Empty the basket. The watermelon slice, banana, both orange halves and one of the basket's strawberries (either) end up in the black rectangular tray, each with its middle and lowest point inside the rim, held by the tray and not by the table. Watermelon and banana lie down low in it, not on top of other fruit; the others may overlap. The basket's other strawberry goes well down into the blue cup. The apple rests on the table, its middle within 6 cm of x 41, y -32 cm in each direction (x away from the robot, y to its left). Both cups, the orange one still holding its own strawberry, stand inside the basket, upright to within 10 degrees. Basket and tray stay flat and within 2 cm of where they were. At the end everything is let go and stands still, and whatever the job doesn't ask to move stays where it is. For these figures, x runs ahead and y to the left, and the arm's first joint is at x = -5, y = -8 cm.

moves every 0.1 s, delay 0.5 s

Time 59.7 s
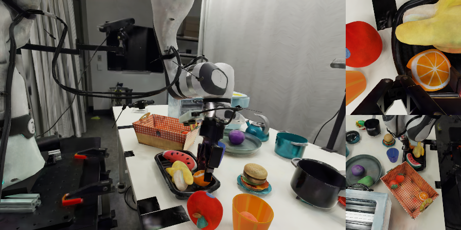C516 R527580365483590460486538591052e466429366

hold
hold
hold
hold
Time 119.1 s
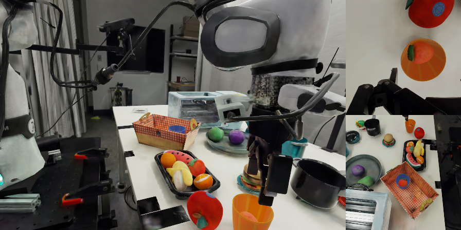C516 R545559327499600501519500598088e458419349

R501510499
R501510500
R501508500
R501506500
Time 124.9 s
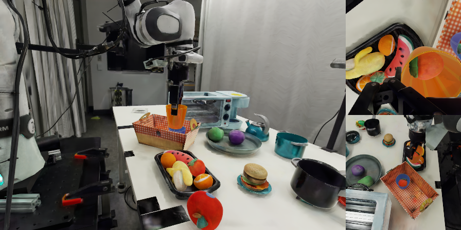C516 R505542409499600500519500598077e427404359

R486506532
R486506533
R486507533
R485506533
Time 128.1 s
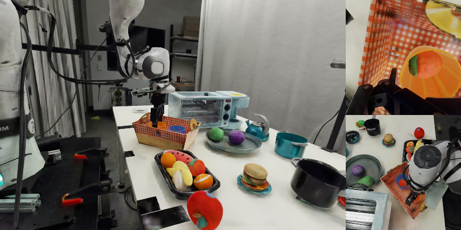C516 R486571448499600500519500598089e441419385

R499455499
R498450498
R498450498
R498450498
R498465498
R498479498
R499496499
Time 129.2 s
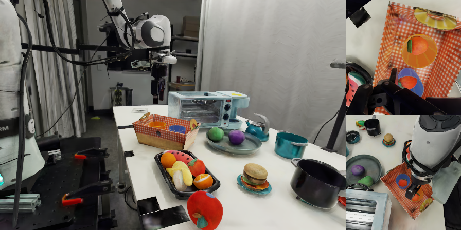C516 R487542448500600500519500598089e428407371

hold
hold
hold
hold
hold
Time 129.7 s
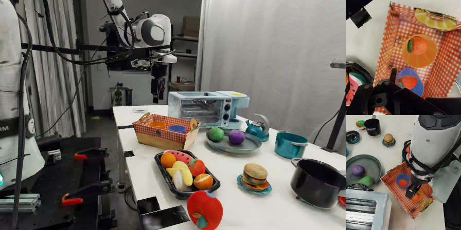C516 R487541448499600500519500598089e428407371

hold
hold
hold
hold
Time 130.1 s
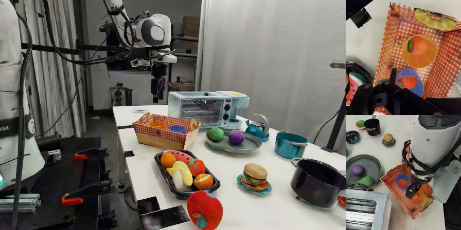C516 R487541448499600500519500598089e428407371

hold
hold
hold
hold
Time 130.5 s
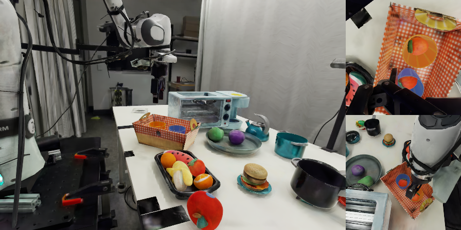C516 R487541448499600500519500598089e428407371

hold
hold
hold
hold
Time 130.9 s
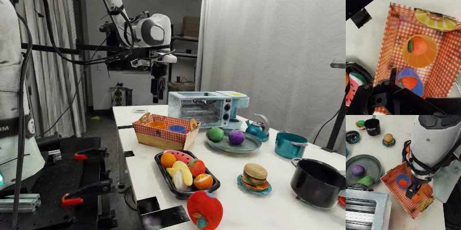C516 R487541448499600500519500598089e428407371

done
